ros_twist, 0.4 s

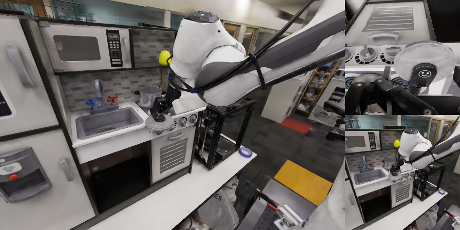R 532 145 590, 41 -13 -90, 20 98 -5, 87. Camera 154 464 859, 66 -58 -48, -64 -77 5

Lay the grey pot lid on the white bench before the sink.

twist: {linear: {x: 0.123, y: 0.006, z: 0.005}, angular: {x: 0.06, y: -0.20, z: -0.19}}
gripper: {position: 0.087}
